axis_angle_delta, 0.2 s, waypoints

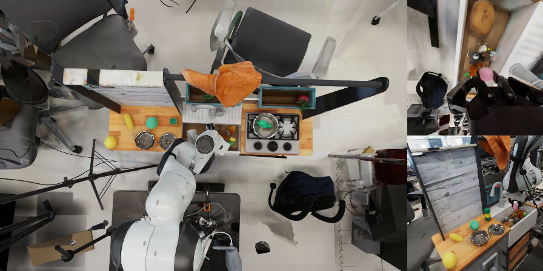R 631 -123 34, 16 -16 -97, 95 31 11, 41. Camera 567 -58 1123, 5 -1 -100, 9 -100 1

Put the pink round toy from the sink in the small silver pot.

position: -1.3 4.8 2.2; rotation: -0.05 0.00 1.00 11.6; gripper: 0.2
